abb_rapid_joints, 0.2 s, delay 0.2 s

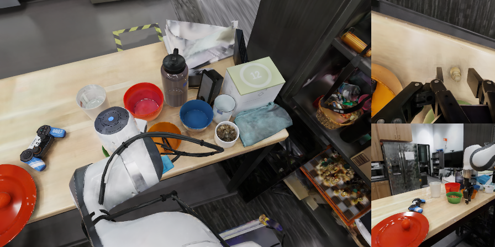R joints 3 -30 14 -155 10 127 -5, 352 115 26, 0 2 -100, -26 97 1, 38. Camera 96 49 773, 43 -16 -89, -33 -94 1
MoveAbsJ [3.3,-29.5,14.4,-155.2,10.2,127.2,-5.4], vmax, fine, tool0;
g_MoveTo 38.4;

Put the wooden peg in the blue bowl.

MoveAbsJ [3.1,-28.6,15.5,-155.2,9.9,128.1,-3.6], vmax, fine, tool0;
g_MoveTo 38.6;
